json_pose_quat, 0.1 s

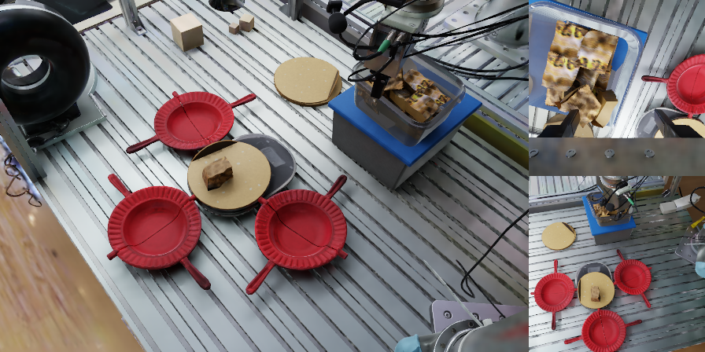R 435 -129 233, 0 0 -100, -33 94 0, 84. Camera 141 399 729, 44 -39 -81, -65 -76 2
{"arm": {"position": [0.435, -0.129, 0.233], "rotation": [0.001, 0.166, -0.986, 0.001], "gripper": 0.084}}

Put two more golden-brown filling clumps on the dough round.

{"arm": {"position": [0.390, -0.189, 0.232], "rotation": [0.002, 0.032, -0.999, 0.001], "gripper": 0.086}}
